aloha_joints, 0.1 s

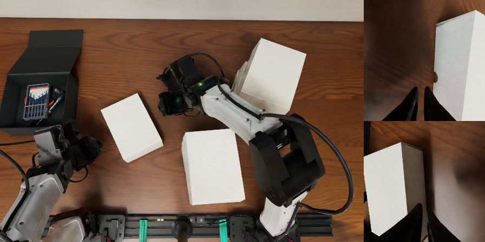R joints 32 115 78 -28 -27 18, 352 57 78, 6 58 -81, 38 -77 -51, 3. L joints 16 67 18 -14 25 -26, 241 250 40, 52 -28 -81, 42 -74 53, 5. Camera 66 13 790, 33 -3 -94, 1 -100 3
[0.272, 1.168, 0.317, -0.239, 0.436, -0.457, 0.06, 0.553, 2.009, 1.368, -0.493, -0.477, 0.321, 0.04]

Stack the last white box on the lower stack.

[0.272, 1.168, 0.317, -0.239, 0.436, -0.457, 0.05, 0.553, 2.052, 1.302, -0.375, -0.498, 0.311, 0.04]
